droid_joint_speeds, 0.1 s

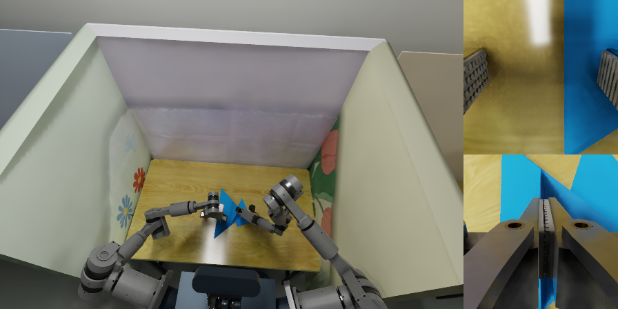R joints -141 -112 -77 120 -17 -57 77, 421 -19 52, 53 51 -68, -2 -79 -61, 0. L joints 30 101 -41 -84 -48 109 -77, 366 108 10, 1 4 -100, -10 -99 -4, 71. Camera -82 -10 1306, 56 4 -83, 8 -100 1

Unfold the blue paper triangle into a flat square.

[0.00, -0.01, -0.01, 0.00, 0.00, 0.00, 0.00, 1.00, 0.00, 0.00, 0.00, 0.00, 0.00, 0.00, 0.00, 0.13]
